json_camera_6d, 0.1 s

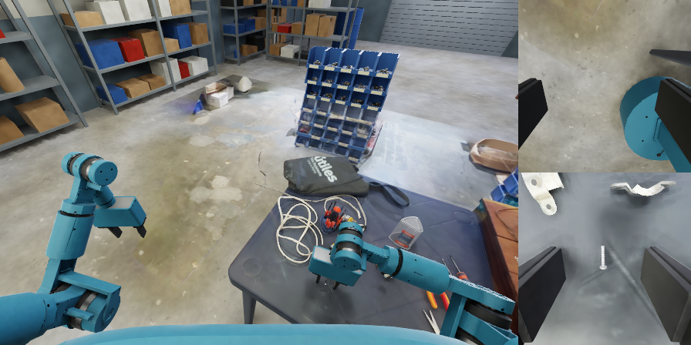R 230 371 763, 0 75 66, 93 24 -27, 50. L -414 194 723, 2 72 69, 100 -2 -1, 72. Base. Camera 800, 0 -75 -66
{"right": {"position": [0.230, 0.371, 0.763], "rotation": [0.360, -0.617, 0.700, 0.933, 0.242, -0.267], "gripper": 0.050}, "left": {"position": [-0.414, 0.194, 0.723], "rotation": [-0.005, -0.691, 0.722, 1.000, -0.017, -0.009], "gripper": 0.072}, "base": [0.000, 0.000, 0.000]}

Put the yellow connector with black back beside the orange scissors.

{"right": {"position": [0.231, 0.366, 0.756], "rotation": [0.359, -0.617, 0.701, 0.933, 0.236, -0.271], "gripper": 0.050}, "left": {"position": [-0.414, 0.195, 0.723], "rotation": [-0.006, -0.691, 0.723, 1.000, -0.018, -0.009], "gripper": 0.072}, "base": [0.000, 0.000, 0.000]}
